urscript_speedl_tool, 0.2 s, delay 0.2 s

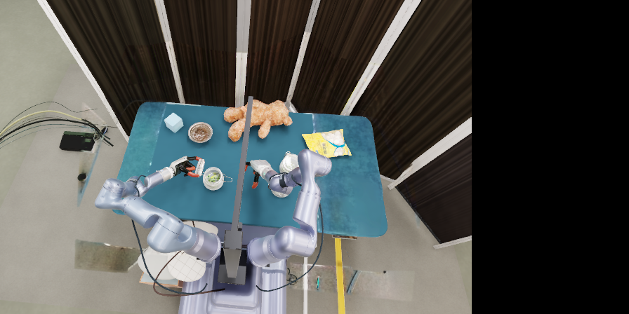R 90 1273 536, -57 73 -37, -36 17 91, 97, tips -47 67 136, -55 152 140, -55 70 80, -68 75 69, -80 72 53. L -157 1231 568, 99 -7 -15, 17 35 92, 89, tips 14 71 135, 30 153 140, 27 75 86, 41 74 67, 63 71 73. Camera 1370, 1 89 46, 100 -1 0

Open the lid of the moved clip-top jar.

speedl(in_tool([-0.055, 0.011, -0.089, -0.17, -0.21, 0.26]), a=5) # right
rq_move(3) # right
set_thumb([0.000, 0.000, 0.000]) # right
set_index([0.000, 0.000, 0.000]) # right
set_middle([0.000, 0.000, 0.000]) # right
set_ring([0.000, 0.000, 0.000]) # right
set_little([0.000, 0.000, 0.000]) # right
speedl(in_tool([0.007, 0.002, -0.031, 0.14, -0.37, -0.03]), a=5) # left
rq_move(97) # left
set_thumb([0.000, 0.000, 0.000]) # left
set_index([0.000, 0.000, 0.000]) # left
set_middle([0.000, 0.000, 0.000]) # left
set_ring([0.000, 0.000, 0.000]) # left
set_little([0.000, 0.000, 0.000]) # left
